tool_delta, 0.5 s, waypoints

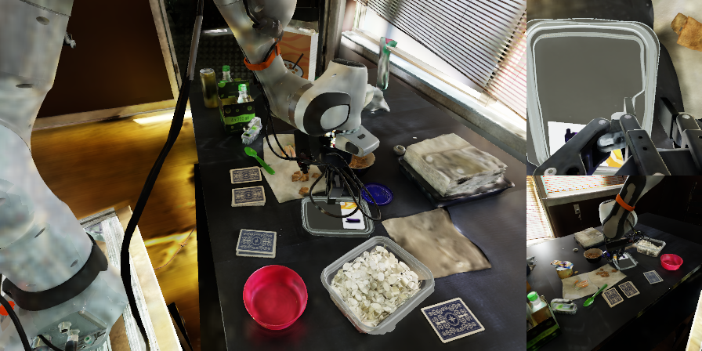R 162 552 558, -1 100 -9, 5 9 100, 29. Camera 568, -2 65 76, 100 3 0

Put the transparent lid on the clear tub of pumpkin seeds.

R500507509498499502501
